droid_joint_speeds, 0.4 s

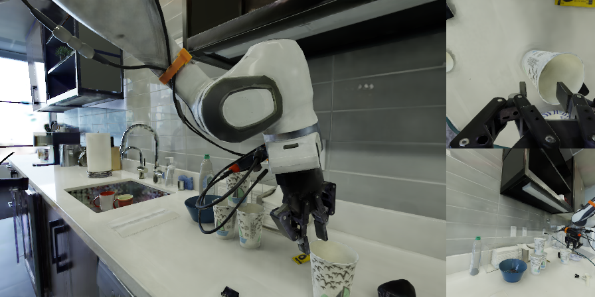R joints -39 -1 7 -132 6 148 75, 501 -300 147, 28 -9 -96, 89 -34 29, 41. Camera 104 -437 348, 74 67 -8, 67 -74 0

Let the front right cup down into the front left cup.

[0.01, 0.14, 0.00, 0.01, -0.06, 0.13, 0.06, 0.91]
